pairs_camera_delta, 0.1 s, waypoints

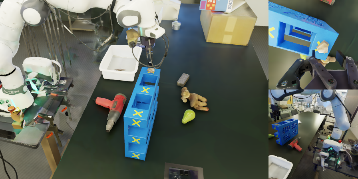R 83 -150 1282, 12 76 64, -8 -63 77, 55. Camera 1062, 0 -77 -64

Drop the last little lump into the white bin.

position x=+1 y=+20 z=+14 rotation rx=+0.1 ry=+0.4 rz=+0.0 grip=-1
